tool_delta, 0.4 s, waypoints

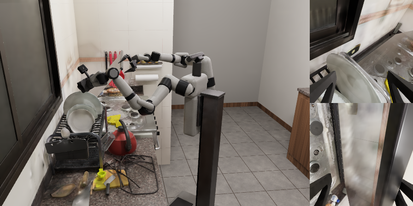R -233 446 1981, -87 50 -5, -49 -87 -8, 80. L -421 464 1591, -62 33 71, 65 -29 70, 69. Base. Camera 870, 0 34 94, 100 0 0

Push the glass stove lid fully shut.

R501460484497500500483 L504496497504499501501 B500500500
